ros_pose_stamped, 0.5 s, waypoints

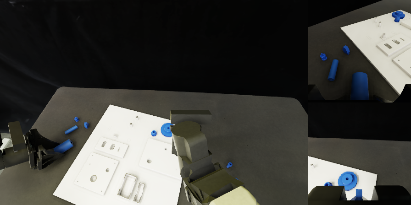R 434 -77 97, 86 7 -50, 8 -100 0, 10. L 380 367 15, 62 -63 -47, -71 -71 2, 47. Camera 198 -25 569, 62 9 -78, 10 -99 -3
right_pose: {position: {x: 0.4344, y: -0.0772, z: 0.0970}, orientation: {x: -0.866, y: -0.033, z: -0.499, w: 0.020}}
right_gripper: {position: 0.0096}
left_pose: {position: {x: 0.3805, y: 0.3670, z: 0.0145}, orientation: {x: 0.794, y: -0.324, z: 0.471, w: 0.205}}
left_gripper: {position: 0.0475}

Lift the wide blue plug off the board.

right_pose: {position: {x: 0.4136, y: -0.0514, z: 0.1009}, orientation: {x: -0.840, y: -0.213, z: -0.484, w: 0.118}}
right_gripper: {position: 0.0000}
left_pose: {position: {x: 0.3824, y: 0.3517, z: 0.0934}, orientation: {x: 0.792, y: -0.329, z: 0.474, w: 0.199}}
left_gripper: {position: 0.0472}
